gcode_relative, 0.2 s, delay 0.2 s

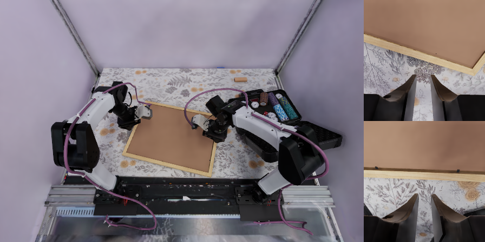R 237 -134 80, 4 26 -96, 98 -21 -2, 20. L 299 272 93, 2 -28 -96, -99 -11 1, 20. Camera -121 11 854, 51 2 -86, 0 -100 -2

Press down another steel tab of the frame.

T1 G91 G1 X0.2 Y1.0 Z0.2 A-0.1 B0.1 C-0.1 S20.1
T2 G91 G1 X0.0 Y0.0 Z0.0 A0.0 B0.0 C0.0 S19.8
